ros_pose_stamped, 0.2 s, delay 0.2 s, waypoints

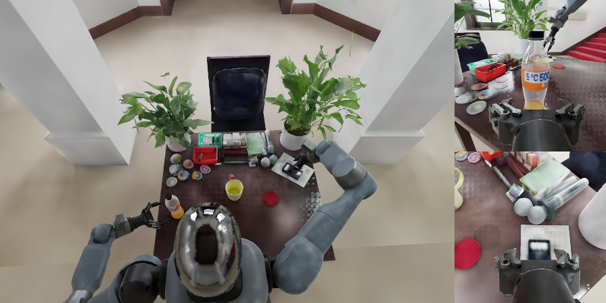R 587 -408 79, 25 35 -90, 79 -61 -2, 83. L 355 258 106, 45 -82 -35, -88 -48 0, 97. Camera -92 -40 1299, 55 -1 -84, -5 -100 -2
right_pose: {position: {x: 0.5872, y: -0.4085, z: 0.0790}, orientation: {x: -0.877, y: -0.427, z: -0.193, w: 0.104}}
right_gripper: {position: 0.0829}
left_pose: {position: {x: 0.3553, y: 0.2581, z: 0.1059}, orientation: {x: 0.706, y: -0.420, z: 0.490, w: 0.292}}
left_gripper: {position: 0.0968}

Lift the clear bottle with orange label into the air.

right_pose: {position: {x: 0.5638, y: -0.3811, z: 0.1233}, orientation: {x: -0.858, y: -0.440, z: -0.229, w: 0.137}}
right_gripper: {position: 0.1032}
left_pose: {position: {x: 0.3687, y: 0.2299, z: 0.0971}, orientation: {x: 0.708, y: -0.416, z: 0.490, w: 0.293}}
left_gripper: {position: 0.0960}
